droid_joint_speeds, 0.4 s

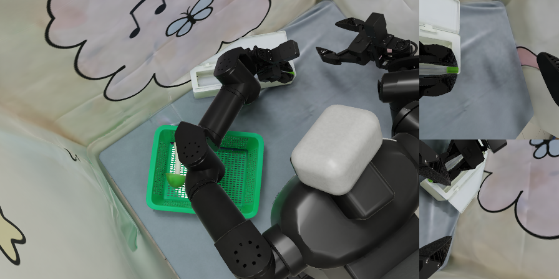R joints 19 -8 -28 -153 19 71 60, 374 -339 233, 77 21 -60, 26 -96 1, 92. L joints -60 0 -83 -64 18 24 -55, 361 -238 92, -29 -59 -75, -90 43 1, 12. Camera 142 247 1434, 14 -10 -98, -58 -81 0

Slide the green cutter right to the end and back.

[0.00, 0.00, 0.00, 0.00, 0.00, 0.00, 0.00, 0.00, -0.10, 0.00, -0.17, 0.00, 0.20, -0.04, 0.12, 1.00]
